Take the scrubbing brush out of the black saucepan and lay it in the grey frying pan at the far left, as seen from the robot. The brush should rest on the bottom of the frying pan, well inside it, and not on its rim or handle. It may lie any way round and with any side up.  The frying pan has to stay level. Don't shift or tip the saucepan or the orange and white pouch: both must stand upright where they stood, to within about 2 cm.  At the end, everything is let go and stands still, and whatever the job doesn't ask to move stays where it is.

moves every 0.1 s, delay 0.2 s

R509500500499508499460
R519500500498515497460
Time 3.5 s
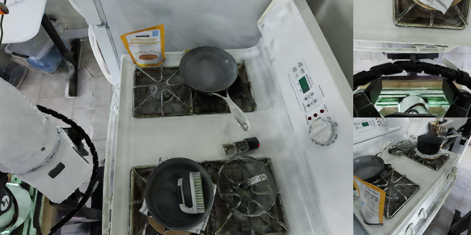C564 R450627273499600501513501401088e333543255

R530500501496524496460
R539499500495529495460
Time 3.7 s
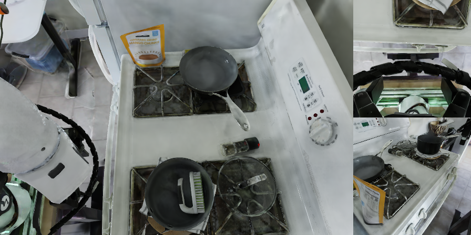C564 R451627273500600501509501400074e334543255

R544499500494532495465
R547499498494534495476
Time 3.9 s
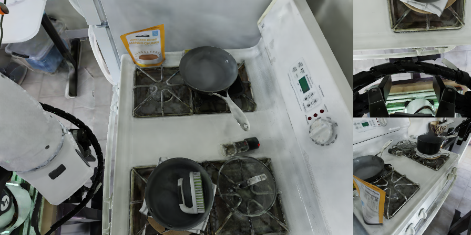C564 R455627274502600499496499400054e336542257

R548499498494534495485
R548498498494534495495
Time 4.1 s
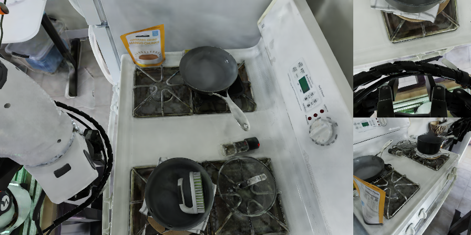C564 R461627274505600496479497402034e340541259

R548498498494534495500
R548498499494534495500
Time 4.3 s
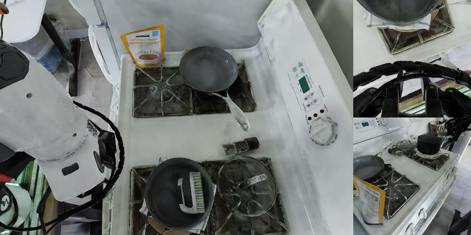C564 R467627274507600493463496407029e345540261

R548498499494534495500
R548498499495534495500
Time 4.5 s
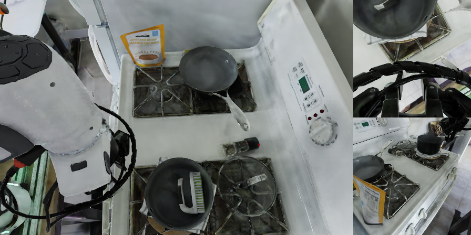C564 R472627274508599489448494415029e350539263

R549498499495535495500
R549498499495535495500
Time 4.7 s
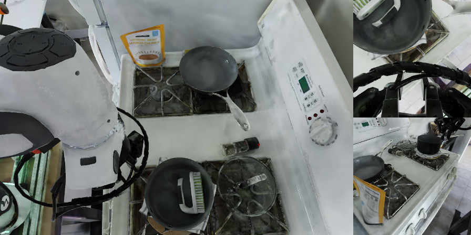C564 R478627274508599485435494424029e356539264

R548499499495535495500
R547500499495534496500
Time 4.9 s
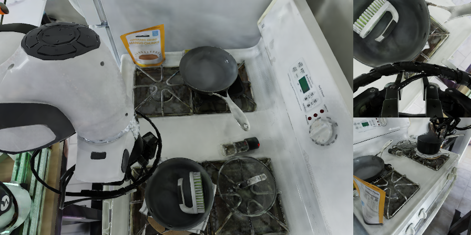C564 R484627274509598481423495437029e362539264

R544505497495534496500
R542509496495535496500
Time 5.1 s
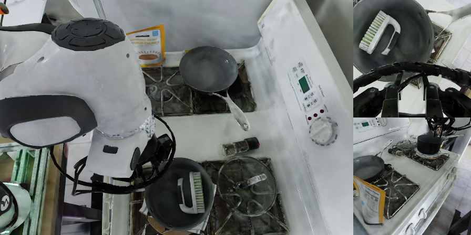C564 R490628274509597478413496451029e369539264

R536518493495532496500
R531525491496529497500
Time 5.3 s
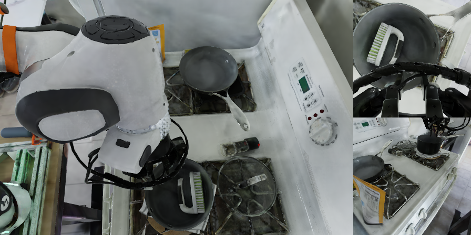C564 R496629274507596474406498465029e376540264

R522529489497520499500
R515530489498512500500
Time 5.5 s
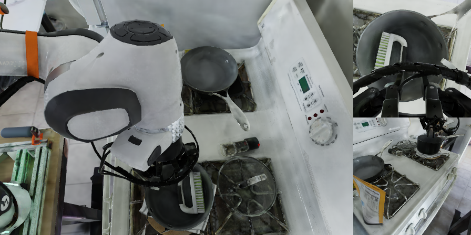C564 R499632273506596472403499476029e380541264

R511524490499506500500
R509518492499503499500
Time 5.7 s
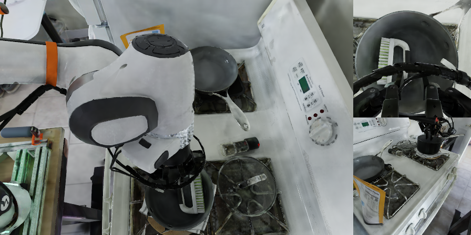C564 R502638271503595470401499487029e386543263

R507509494
R505503496
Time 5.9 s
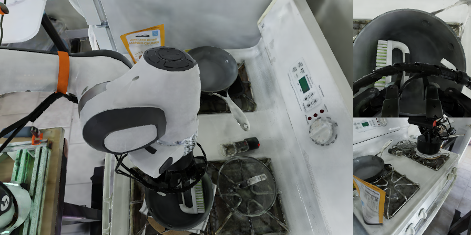C564 R503642270502595470401498488029e389544263

R504500497
R504499497
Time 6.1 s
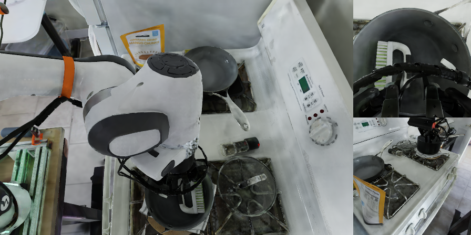C564 R503643270502595470401498489029e390544262

R503499497
R503499497
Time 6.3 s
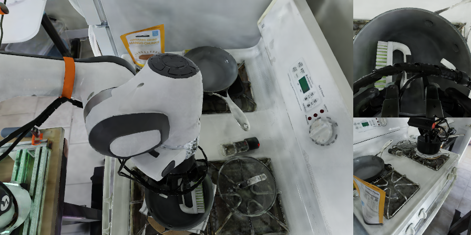C564 R503643270502595470401499489029e390544262

R502499498
hold
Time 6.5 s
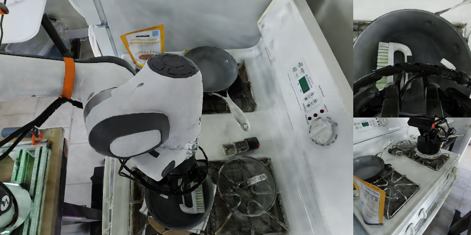C564 R504643269503595469401499489029e390544262

hold
hold
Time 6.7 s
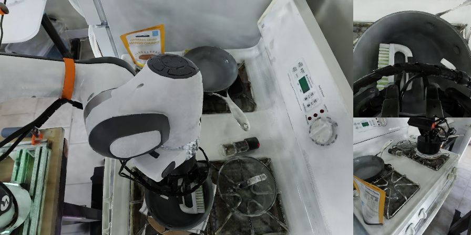C564 R504643269503595469401500490029e390544262

hold
R500506499
R500512497
R500519495
R500524493
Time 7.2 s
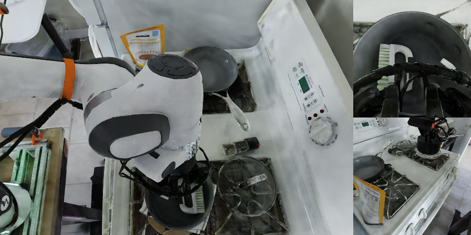C564 R504643269503595469401500490029e390544262

R499525492
R499525492
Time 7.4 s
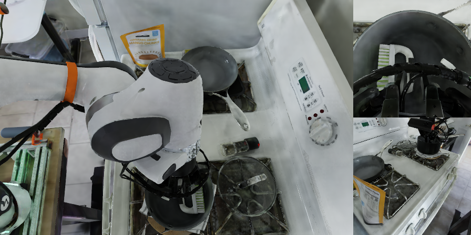C564 R505646268503595469401500490029e391545262

R499524492
R498523493
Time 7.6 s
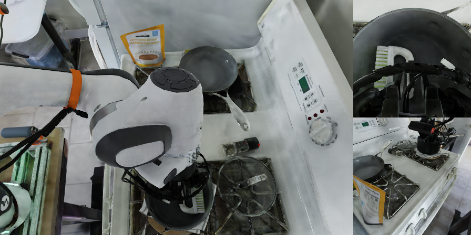C564 R505649267503595469401500490029e392545262

R498517495
R498510497
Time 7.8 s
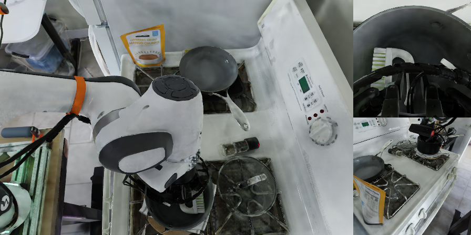C564 R505653266503595469401500490029e394546261

R498505498
R498502499
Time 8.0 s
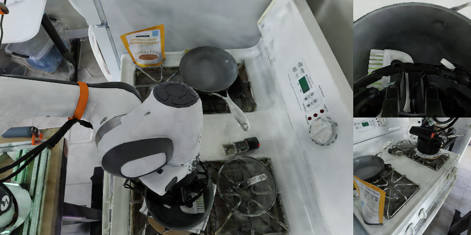C564 R505655265503595469401500490029e394546261

R498501499
R497501499
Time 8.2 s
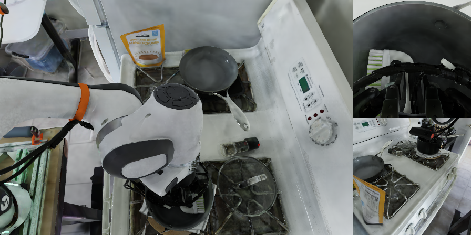C564 R505655265503595469401500490029e395546261

R497501499
R498501499
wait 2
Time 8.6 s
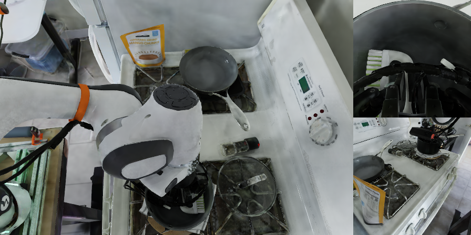C564 R505656265503595469401500490029e395546261

R499498500
R499498500
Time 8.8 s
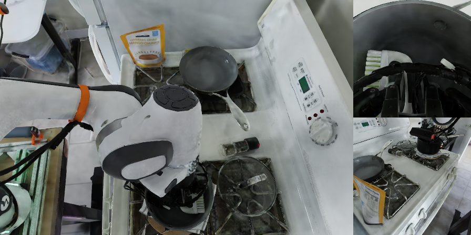C564 R505656265503595469401500490029e394546261

R499498500
R499498500
R499498500
hold
R499500500500500500470
R499501501500500500470
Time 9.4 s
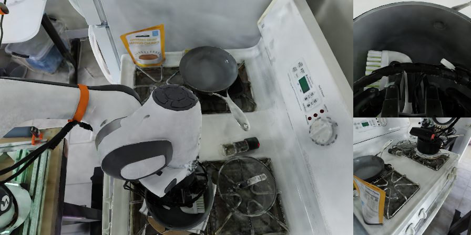C564 R505655265503595469401500490029e394546261

R499501501500500500474
R500501501500500500484
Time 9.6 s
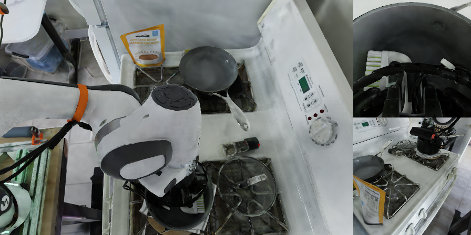C564 R505655265503595469401500490021e394546261

R500501501500500500485
R500501501500500500485
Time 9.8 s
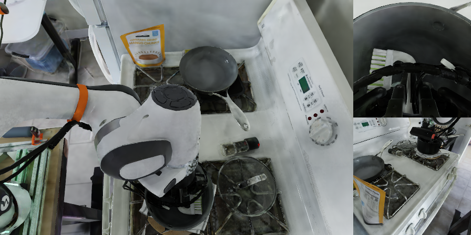C564 R504655265503595469401500490014e394546261

R497492500500500500485
R494482499
R490468498
R485457497
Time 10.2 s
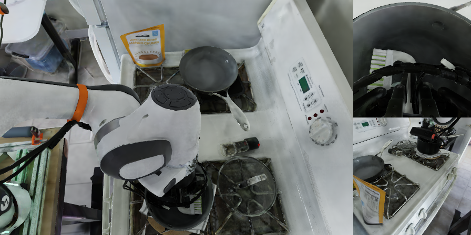C564 R504655265504595469401500490014e393546261

R483441497
R482430498501499503490
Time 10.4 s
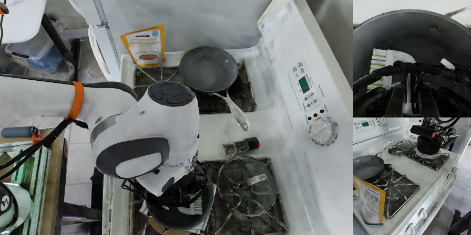C564 R504650264505595468400502491014e390544261

R487425502502496503490
R494425507502492503490
